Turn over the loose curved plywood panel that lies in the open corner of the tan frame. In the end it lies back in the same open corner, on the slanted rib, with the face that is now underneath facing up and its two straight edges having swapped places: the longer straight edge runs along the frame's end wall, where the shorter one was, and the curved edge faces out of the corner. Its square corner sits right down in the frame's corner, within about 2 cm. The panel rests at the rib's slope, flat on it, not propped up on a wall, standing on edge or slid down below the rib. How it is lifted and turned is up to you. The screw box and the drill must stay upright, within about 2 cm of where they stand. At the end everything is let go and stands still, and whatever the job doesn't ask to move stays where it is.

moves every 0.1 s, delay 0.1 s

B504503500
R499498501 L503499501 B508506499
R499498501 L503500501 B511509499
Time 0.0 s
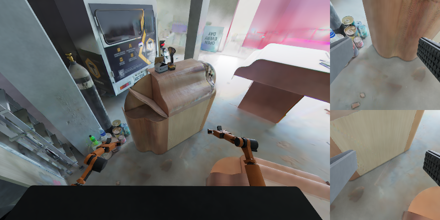C542 R603690395500565576600500499072e606650256 L403704378500566575600500500073e396652238 E500543

B514512498
B515513498
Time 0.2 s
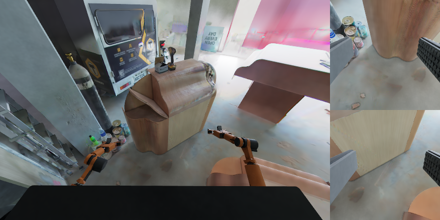C542 R603690395500565576600500499072e606650256 L403704378500566575600500500073e397652238 E500543

B516513498
B516513498
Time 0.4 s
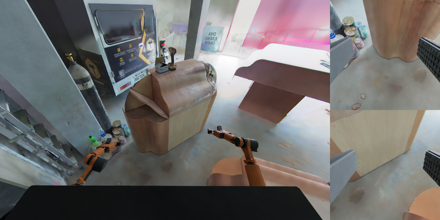C542 R603690395500565576600500499072e606650256 L403704378500566575600500500073e397652238 E500543

B516513498
B516513498
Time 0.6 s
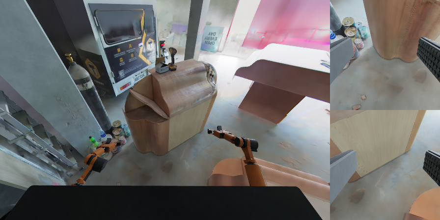C542 R603690395500565576600500499072e606650256 L403704378500566575600500500073e397652238 E500543

B516513498
B516513498
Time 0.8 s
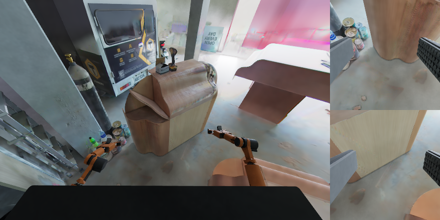C542 R603690395500565576600500499072e606650256 L403704378500566575600500500073e397652238 E500543

B515513498
B515513498
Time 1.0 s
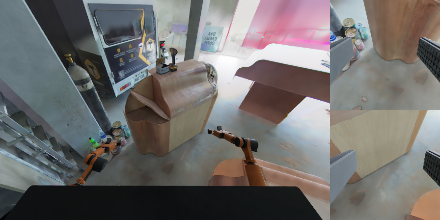C542 R603690395500565576600500499072e606650256 L403704378500566575600500500073e397652238 E500543

B515513499
B516513498
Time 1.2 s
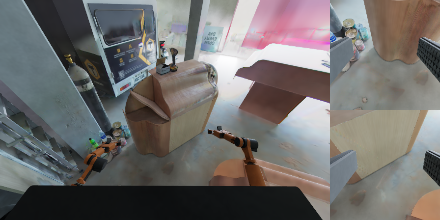C542 R603690395500565576600500499072e606650256 L403704378500566575600500500073e397652238 E500543

B516513498
B516513498
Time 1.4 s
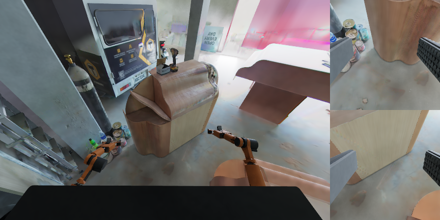C542 R603690395500565576600500499072e606650256 L403704378500566575600500500073e397652238 E500543

B516513498
B516513498
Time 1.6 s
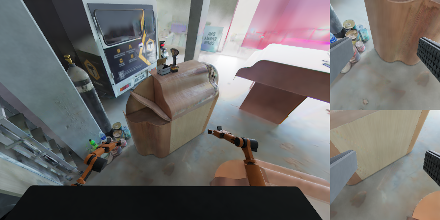C542 R603690395500565576600500499072e606650256 L403704378500566575600500500073e397652238 E500543

B515513498
B515513498
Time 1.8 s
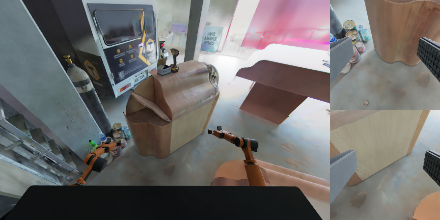C542 R603690395500565576600500499072e606650256 L403704378500566575600500500073e397652238 E500543

B515513498
B516513498
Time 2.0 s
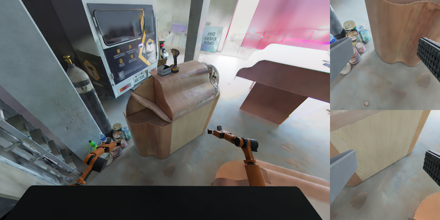C542 R603690395500565576600500499072e606650256 L403704378500566575600500500073e397652238 E500543

B516513498
B516513498
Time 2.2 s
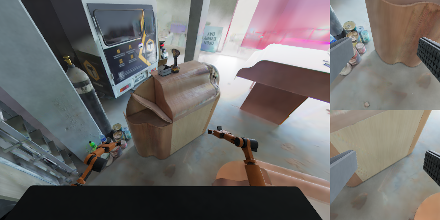C542 R603690395500565576600500499072e606650256 L403704378500566575600500500073e397652238 E500543

B516513498
B516513498
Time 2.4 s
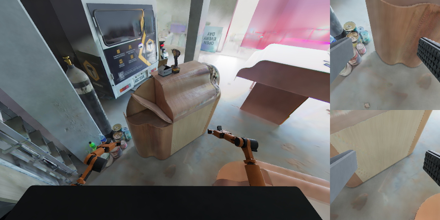C542 R603690395500565576600500499072e606650256 L403704378500566575600500500073e397652238 E500543

B515513498
B515513498
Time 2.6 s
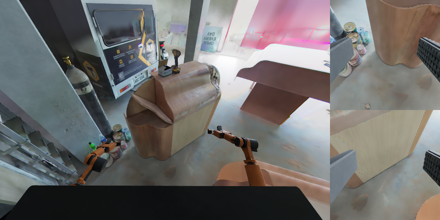C542 R603690395500565576600500499072e606650256 L403704378500566575600500500073e397652238 E500543

B515513498
B516513499
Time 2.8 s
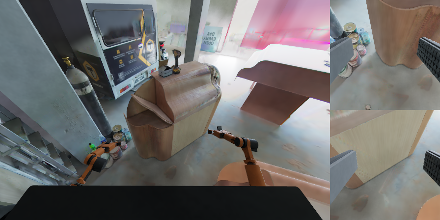C542 R603690395500565576600500499072e606650256 L403704378500566575600500500073e397652238 E500543

B516513499
B516513498
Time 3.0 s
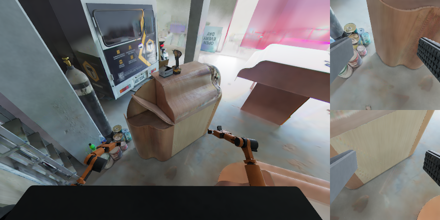C542 R603690395500565576600500499072e606650256 L403704378500566575600500500073e397652238 E500543

B516513498
B516513498
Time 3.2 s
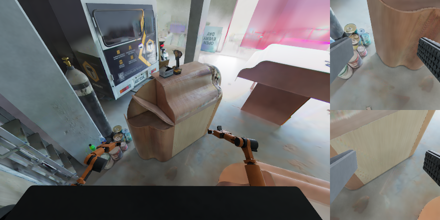C542 R603690395500565576600500499072e606650256 L403704378500566575600500500073e397652238 E500543

B516513498
B515513498
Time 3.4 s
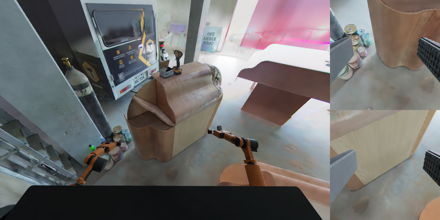C542 R603690395500565576600500499072e606650256 L403704378500566575600500500073e397652238 E500543

B515513498
B515513498
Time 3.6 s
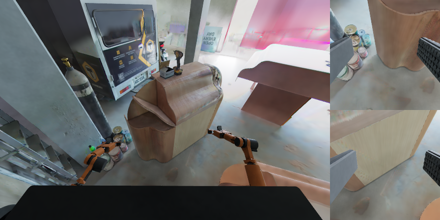C542 R603690395500565576600500499072e606650256 L403704378500566575600500500073e397652238 E500543

B516513498
B516513498
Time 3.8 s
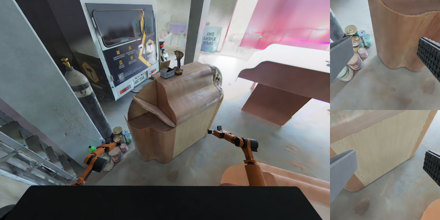C542 R603690395500565576600500499072e606650256 L403704378500566575600500500073e397652238 E500543

B516513498
B516513498
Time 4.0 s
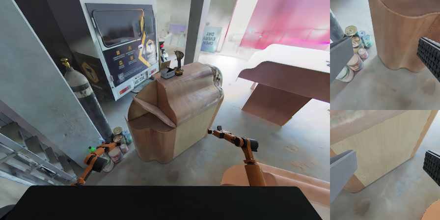C542 R603690395500565576600500499072e606650256 L403704378500566575600500500073e397652238 E500543

B515513498
B515513498
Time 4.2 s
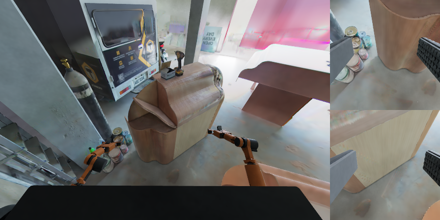C542 R603690395500565576600500499072e606650256 L403704378500566575600500500073e397652238 E500543

B515513498
B516513498
